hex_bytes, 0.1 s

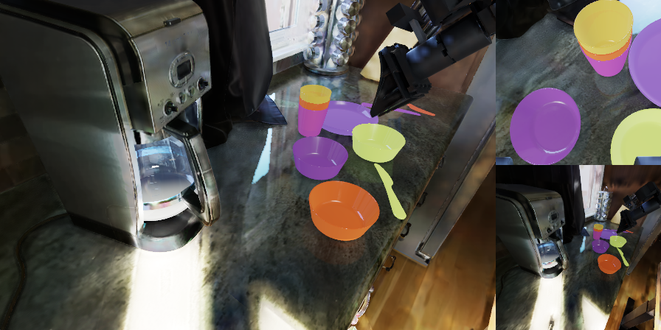R 268 265 534, -57 73 39, 75 25 62, 26. Camera 411, 1 60 80, 100 -2 0

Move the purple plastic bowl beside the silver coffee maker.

80C7FC7FC80B8017F8A62
